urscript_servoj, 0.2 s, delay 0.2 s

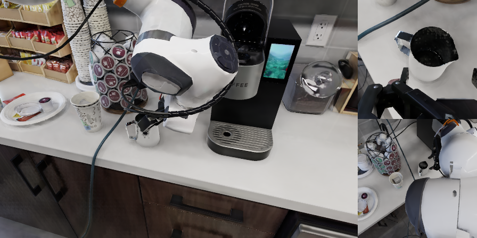R joints -27 40 -25 -93 56 105 43, 535 -365 97, 33 54 -78, 86 -51 1, 86. Camera 68 -577 490, 77 23 -60, 30 -96 0
servoj([-0.4724, 0.6968, -0.4295, -1.6259, 0.9744, 1.8352, 0.7564])
rq_move(6)

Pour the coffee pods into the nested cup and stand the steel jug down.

servoj([-0.5005, 0.6658, -0.4370, -1.6098, 0.9459, 1.7666, 0.7754])
rq_move(7)
